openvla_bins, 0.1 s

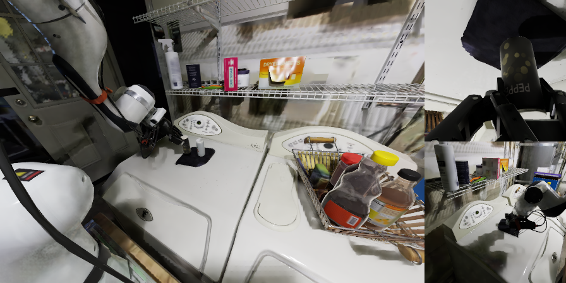R -137 5 691, 67 58 47, -18 -48 86, 41. Camera 441, -6 -86 -51

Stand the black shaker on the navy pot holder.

128 130 129 128 128 128 4
